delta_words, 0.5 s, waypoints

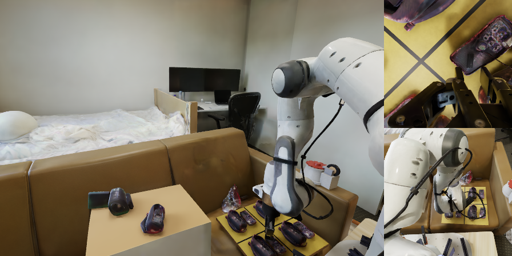R 330 666 653, 0 100 1, -33 0 -94, 25. Camera 776, 0 28 96, 100 0 0

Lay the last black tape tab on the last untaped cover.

R left 49 up 99 away 17 tipaway 0 close 1
